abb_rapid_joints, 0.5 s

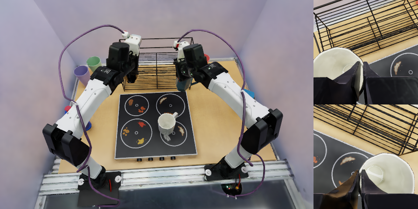R joints 27 93 94 -36 4 3, 409 -99 271, 74 31 -60, 39 -92 0, 6. L joints -29 95 97 -29 -7 -2, 440 94 317, 84 -32 -43, -36 -93 -2, 7. Camera -129 27 879, 52 -2 -85, -7 -100 -2
T_ROB_R: MoveAbsJ [27.3,93.4,93.8,-36.3,4.5,3.1], vmax, fine, tool0;
T_ROB_R: g_MoveTo 5.6;
T_ROB_L: MoveAbsJ [-28.9,94.8,97.4,-28.8,-6.7,-1.5], vmax, fine, tool0;
T_ROB_L: g_MoveTo 7.1;

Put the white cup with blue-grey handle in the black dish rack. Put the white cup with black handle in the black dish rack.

T_ROB_R: MoveAbsJ [22.1,93.4,98.8,-38.0,4.6,0.8], vmax, fine, tool0;
T_ROB_R: g_MoveTo 0.0;
T_ROB_L: MoveAbsJ [-29.3,98.0,102.4,-32.0,-13.8,-4.3], vmax, fine, tool0;
T_ROB_L: g_MoveTo 0.0;
